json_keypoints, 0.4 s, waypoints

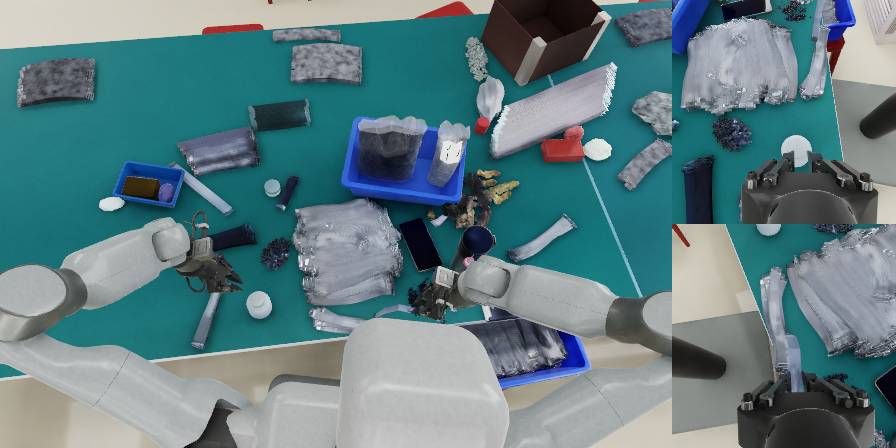R 364 -140 150, 5 35 -94, 99 -13 0, 17. L 363 301 200, 7 -42 -91, -99 -17 0, 20. Camera -41 44 1384, 45 3 -89, 10 -100 2
{"right": {"points": [358.8, -182.1, 262.2, 346.0, -137.5, 150.0, 382.9, -142.5, 150.0]}, "left": {"points": [354.7, 351.4, 308.7, 343.8, 298.1, 200.0, 382.7, 304.8, 199.9]}}

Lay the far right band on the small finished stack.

{"right": {"points": [351.7, -33.6, 254.4, 345.7, 15.0, 144.4, 365.6, 13.0, 144.2]}, "left": {"points": [354.8, 351.4, 308.7, 343.7, 298.0, 200.0, 382.9, 304.9, 199.9]}}
